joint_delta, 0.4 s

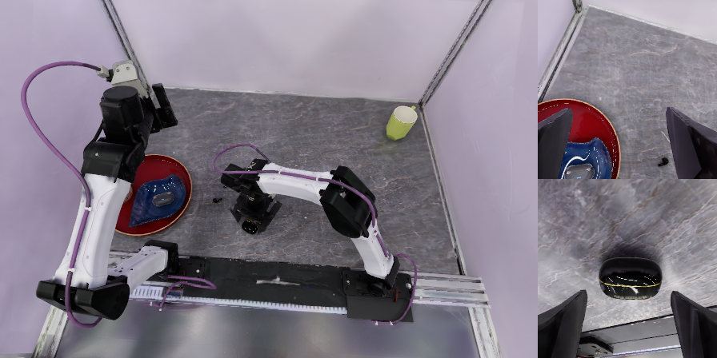R joints 62 123 95 -61 1 92, 154 81 34, 1 2 -100, -47 -88 -2, 72. L joints -5 56 74 -37 -18 -12, 304 326 359, 92 23 -32, 27 -96 10, 78. Camera -191 6 919, 50 3 -87, 7 -100 1

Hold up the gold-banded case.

R497516473532500507501 L500500500500500500501
